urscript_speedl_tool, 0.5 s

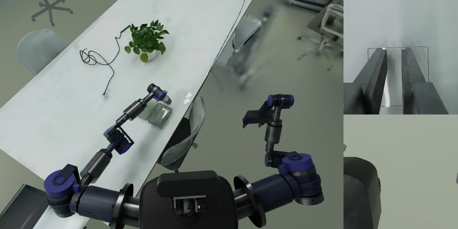R 474 1168 539, 1 100 2, 100 -1 5, 90. L -80 1268 797, 21 93 30, 82 0 -57, 11. Camera 1286, -2 88 47, 100 2 0

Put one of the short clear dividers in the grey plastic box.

speedl(in_tool([0.000, 0.000, 0.000, 0.00, 0.00, 0.00]), a=5) # right
rq_move(1) # right
speedl(in_tool([0.033, -0.008, 0.011, 0.04, 0.01, -0.09]), a=5) # left
rq_move(226) # left
